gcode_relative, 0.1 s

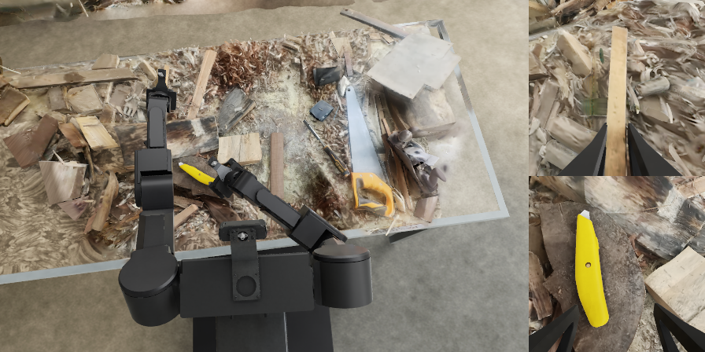R 358 104 101, 43 55 -72, 78 -63 -1, 73. L 702 306 56, 69 11 -72, -7 -98 -21, 19. Camera -18 -45 1292, 29 0 -96, -5 -100 -1

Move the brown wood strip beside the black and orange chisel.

T1 G91 G1 X2.8 Y-14.3 Z0.2 A-0.3 B0.8 C-3.7 S74.1
T2 G91 G1 X0.7 Y-0.8 Z9.5 A-0.3 B-0.2 C0.1 S0.0
